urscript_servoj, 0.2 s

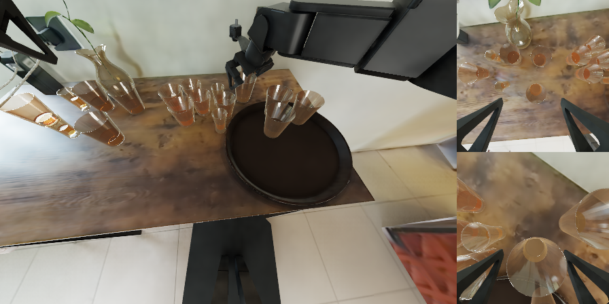R joints -87 22 91 -88 -88 -24 64, 649 -13 72, 31 27 -91, 66 -75 0, 98. L joints 125 -81 -103 122 91 41 -88, 463 395 222, 39 2 -92, 2 -100 -2, 99. Torso joints 13. Base. Camera 216 26 327, 50 1 -86, 2 -100 0
servoj([-1.5191, 0.3785, 1.5828, -1.5279, -1.5413, -0.4260, 1.1114]) # right
rq_move(5) # right
servoj([2.1895, -1.4181, -1.8035, 2.1220, 1.5886, 0.7104, -1.5446]) # left
rq_move(3) # left
set_torso([0.013])
set_base([0.000, 0.000, 0.0000])

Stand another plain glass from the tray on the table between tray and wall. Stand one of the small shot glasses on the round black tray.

servoj([-1.5631, 0.3785, 1.5659, -1.5279, -1.5529, -0.4260, 1.1357]) # right
rq_move(0) # right
servoj([2.1858, -1.4571, -1.8041, 2.0885, 1.5915, 0.5700, -1.5171]) # left
rq_move(15) # left
set_base([0.000, 0.000, -0.0005])
